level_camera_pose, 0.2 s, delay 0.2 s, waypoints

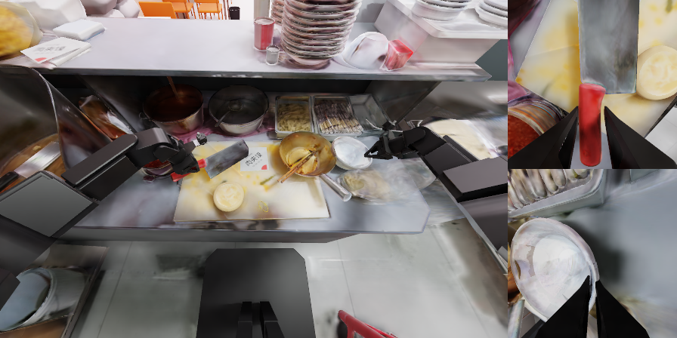R 478 538 387, -39 89 23, 92 40 1, 7. L -209 502 307, 24 96 17, 55 1 -84, 38. Base. Camera 596, 1 86 51, 100 -1 0
R619635347461589523592540501007 L448626327524596517555501416038 B500500500

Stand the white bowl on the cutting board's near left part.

R619635347461589522592540501000 L455631343529595507513503401000
